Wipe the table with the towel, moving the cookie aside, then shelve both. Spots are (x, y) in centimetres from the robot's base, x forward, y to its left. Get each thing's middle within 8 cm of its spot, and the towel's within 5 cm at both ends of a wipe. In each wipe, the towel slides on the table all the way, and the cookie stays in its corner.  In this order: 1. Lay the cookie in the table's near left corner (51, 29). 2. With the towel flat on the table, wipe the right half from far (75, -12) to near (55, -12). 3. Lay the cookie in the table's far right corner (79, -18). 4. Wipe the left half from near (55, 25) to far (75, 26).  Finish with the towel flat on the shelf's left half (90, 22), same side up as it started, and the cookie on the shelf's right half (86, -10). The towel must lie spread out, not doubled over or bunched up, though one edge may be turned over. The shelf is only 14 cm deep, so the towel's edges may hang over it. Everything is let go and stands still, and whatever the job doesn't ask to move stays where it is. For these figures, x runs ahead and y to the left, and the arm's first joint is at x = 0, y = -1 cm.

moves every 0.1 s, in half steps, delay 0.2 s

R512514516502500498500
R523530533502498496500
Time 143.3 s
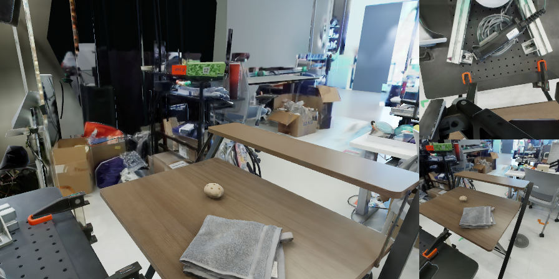C517 R442493330473596488450497587089e360406276

R546558565504498492500
R562580591506498490500
R573598614506498490500
R579608626506498490500
R583610630504498490500
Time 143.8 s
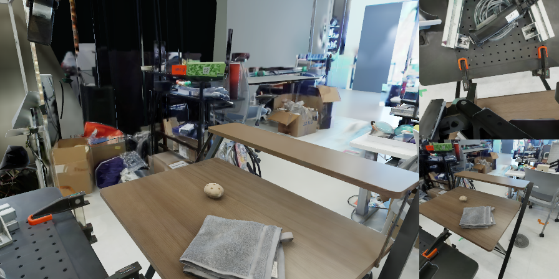C517 R449501338478597491449497586089e366404281

R589608634506498490500
R593604638506500490500
R595604640506500490500
R597606640506500490500
R597608640508500488500
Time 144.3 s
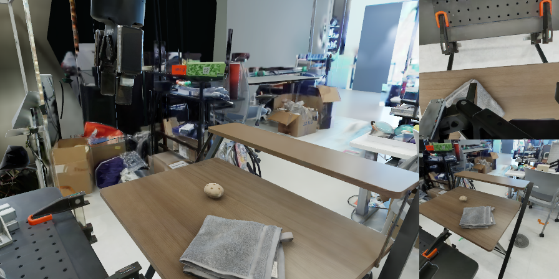C517 R464521359488599495446498584089e387401296

R599608640508500488500
R599610638506498486500
R601610636506498486500
R603610636504498486500
R603612638506498486500
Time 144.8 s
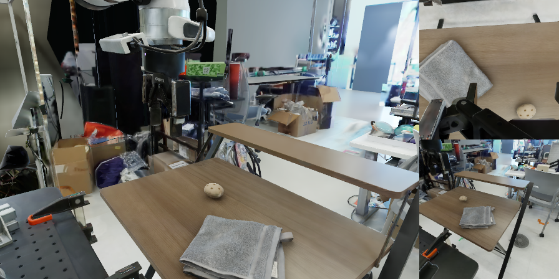C517 R479540382496600500444497583089e409408315

R605612638506498484500
R607614639506498484500
R607614639506498482500
R603616626504498484500
R597618616504500484500
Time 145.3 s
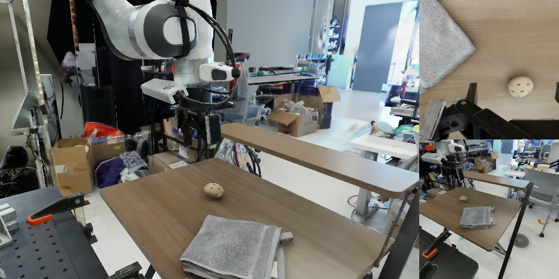C517 R495560405504600506442498581089e427424332

R576606584502500488500
R559594557500500490500
R541560533500500492500
R532528521500502494500
R524506515500502494500
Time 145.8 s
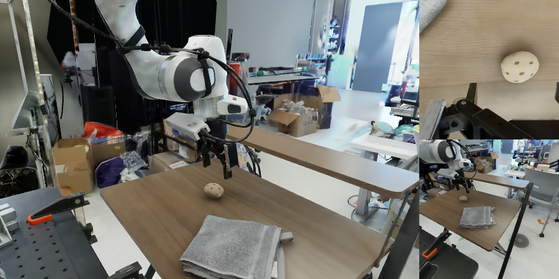C517 R505578419508599508441498581089e436444344

R520494512
R516492508
R512496506
R508498504
R504502502
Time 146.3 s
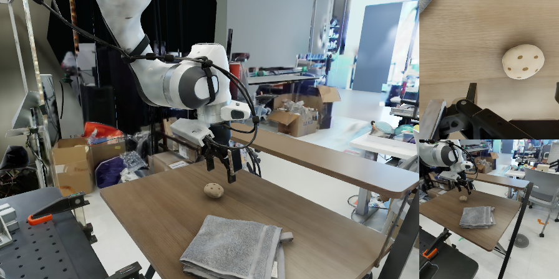C517 R508582421510599509441499581089e437449346

hold
hold
hold
hold
hold
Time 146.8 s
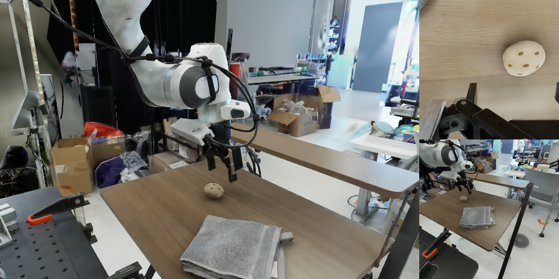C517 R509582422511599508442500581089e437449347

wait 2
R480506498500500500492
R462514497500500500492
R458534497500500500491
R458550497
R474558495
R488558496
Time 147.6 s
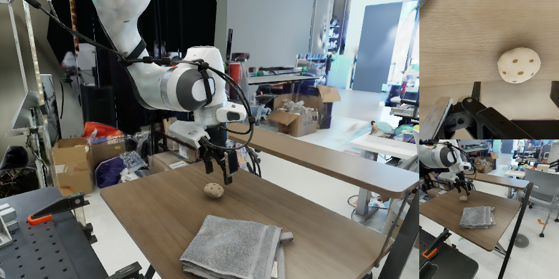C517 R506584422511599508442500581079e436450348

R498540496502500500460
R504522498502500498460
R506506502502500498460
R506498504502500498460
R504496504502500498460
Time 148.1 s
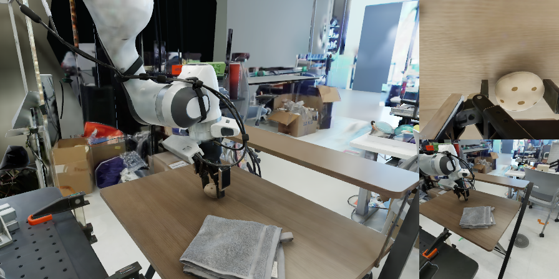C517 R503593421510599507442500581065e437454350

R504498502502500500460
R502498502502500500460
R500500500500500500460
R500500500500500500460
hold
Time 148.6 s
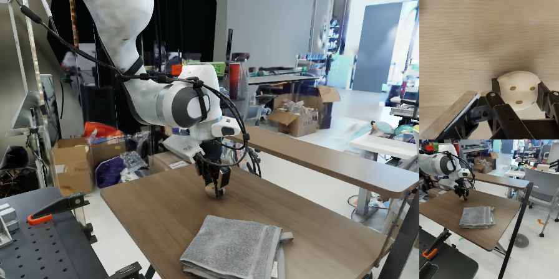C517 R503593422511599508442500581043e437454350

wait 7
R500476500
R500454500
R490422500
R476398497
R430408496
R386428493
R338458494496500504490
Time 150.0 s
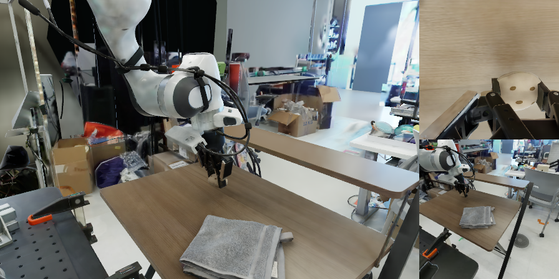C517 R505585425513599510442500581042e435450349

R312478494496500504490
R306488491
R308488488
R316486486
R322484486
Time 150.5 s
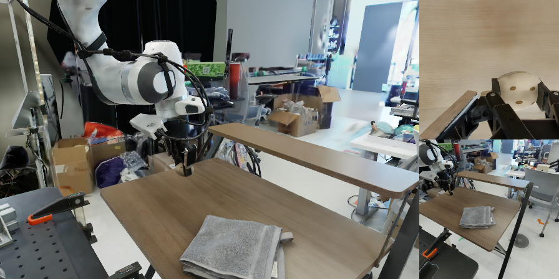C517 R478581430511599509441499581042e424440351

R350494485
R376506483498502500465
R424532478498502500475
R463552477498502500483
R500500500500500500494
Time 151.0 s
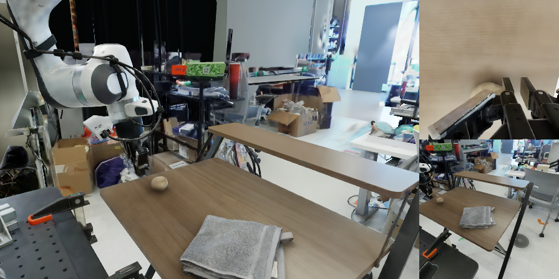C517 R448583432511599508441499581012e410435355

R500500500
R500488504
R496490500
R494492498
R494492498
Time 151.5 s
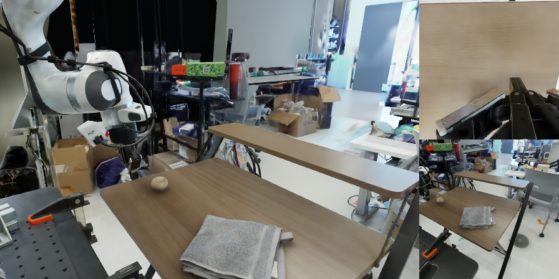C517 R445586431511599508441500581000e408436357

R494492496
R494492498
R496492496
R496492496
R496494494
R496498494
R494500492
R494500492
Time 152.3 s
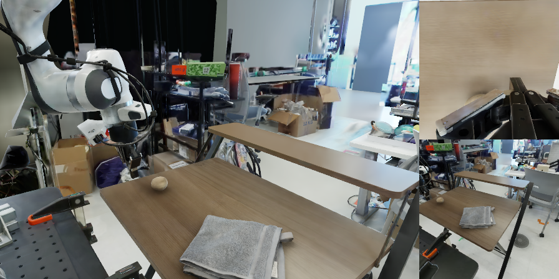C517 R445585432511599509441499581000e408436357

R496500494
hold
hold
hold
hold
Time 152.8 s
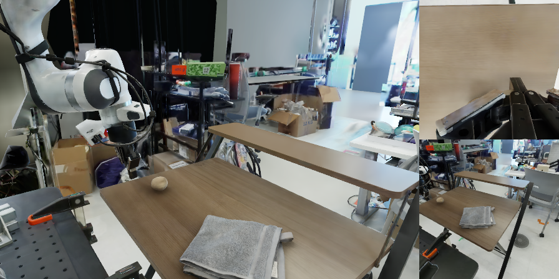C517 R444585431511599508441499581000e408435356

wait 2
R510480502500500500534
R520460504500500500534
R554456505500500500540
R588460504498500500540
R600476504498500500540
R598492506500498500540
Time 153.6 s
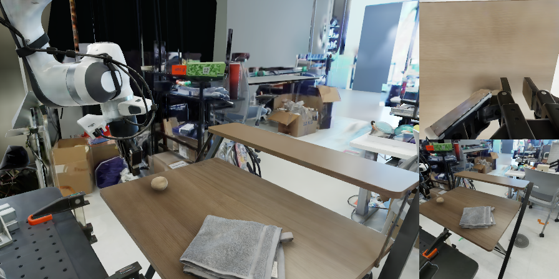C517 R447580431511599508442500581027e408433355

R566506512500498502540
R534512515500496502537
R514518518502496502527
R504520520502496502517
R506520518502496502507
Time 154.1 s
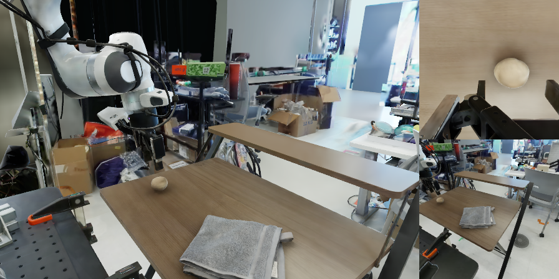C517 R460576429512599506443501582076e413432352

R510518516
R512516514
R510512510
R506506508
R500502506
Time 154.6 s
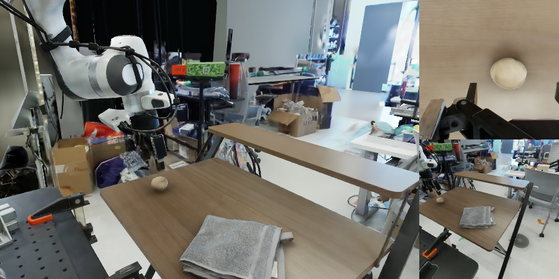C517 R461578431511599507441501581089e414434353

R498498504
R496496502
R498496498
R498496498
R498496496
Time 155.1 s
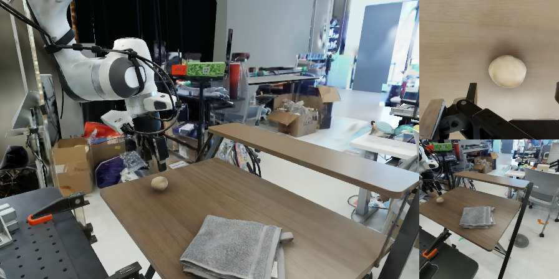C517 R461579432510599507441500581089e415435353

R498496496
R498496496
R498496496
R498496496
R502516494500500500491
R504534490500500500491
R508556490500500500491
R512572492
R514578496
R516574504
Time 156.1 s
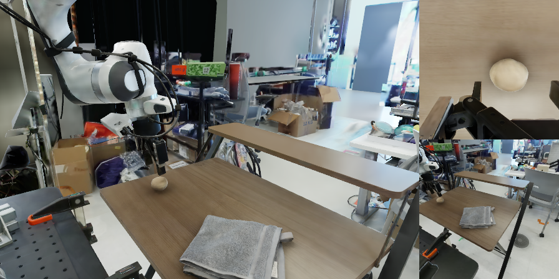C517 R461582431510599507441500581078e416437354

R516554510500500498460
R516534514500500498460
R514520514500500498460
R514510512500500498460
R512508508500500498460
